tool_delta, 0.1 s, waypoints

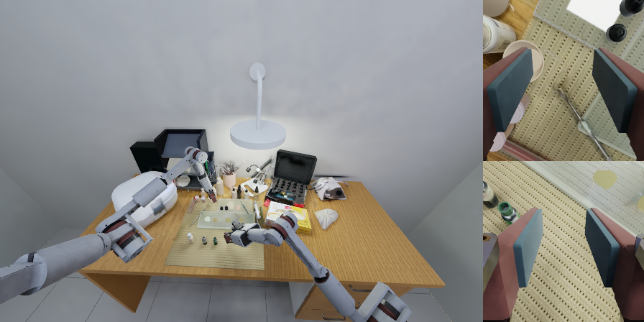R -54 652 405, -44 74 51, 79 4 62, 31. L -160 664 618, 17 98 12, 44 3 -90, 43. Base. Camera 734, -1 57 82, 100 1 0

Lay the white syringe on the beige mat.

R505505497496497503499 L498496499501502496501 B500500500
